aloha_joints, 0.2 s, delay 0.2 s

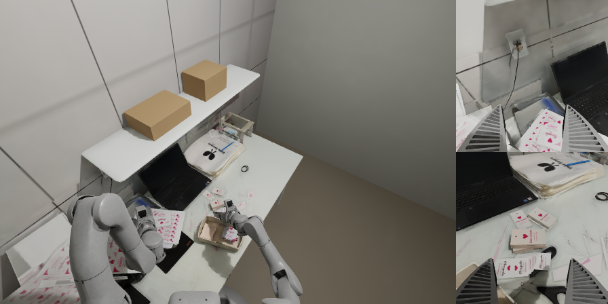R joints -30 -28 -25 -112 66 -69 -36, 613 -79 97, 63 25 -73, 36 -93 0, 118. L joints -96 10 170 -163 -164 -74 57, 469 353 328, 70 52 -49, 49 -85 -20, 99. Camera -63 -61 1311, 70 -3 -72, -1 -100 3
[-1.675, 0.167, 2.965, -2.849, -2.868, -1.300, 0.988, 0.83, -0.517, -0.492, -0.438, -1.947, 1.144, -1.203, -0.632, 0.98]

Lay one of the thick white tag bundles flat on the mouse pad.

[-1.675, 0.167, 2.965, -2.849, -2.868, -1.300, 0.988, 0.83, -0.407, -0.513, -0.552, -1.825, 1.166, -1.121, -0.592, 0.99]
